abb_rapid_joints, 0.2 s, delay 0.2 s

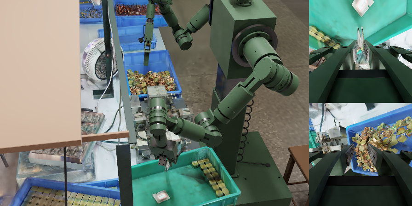R joints 131 -86 74 111 44 -126 -126, 388 -281 194, 16 40 -90, -9 -91 -41, 37. L joints -125 -90 80 -93 -24 140 -73, 391 413 148, -19 -38 -90, 89 -45 0, 17. Camera 616 1510 1346, -12 -77 -62, -99 15 0
T_ROB_R: MoveAbsJ [131.3,-86.5,73.8,111.4,43.9,-125.9,-126.5], vmax, fine, tool0;
T_ROB_R: g_MoveTo 36.6;
T_ROB_L: MoveAbsJ [-125.2,-90.0,80.0,-93.5,-23.9,140.3,-72.6], vmax, fine, tool0;
T_ROB_L: g_MoveTo 17.1;

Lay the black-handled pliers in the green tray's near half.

T_ROB_R: MoveAbsJ [127.8,-76.0,88.6,102.3,49.0,-122.3,-138.7], vmax, fine, tool0;
T_ROB_R: g_MoveTo 37.8;
T_ROB_L: MoveAbsJ [-107.2,-88.9,66.6,-110.4,-23.6,136.8,-76.7], vmax, fine, tool0;
T_ROB_L: g_MoveTo 2.2;
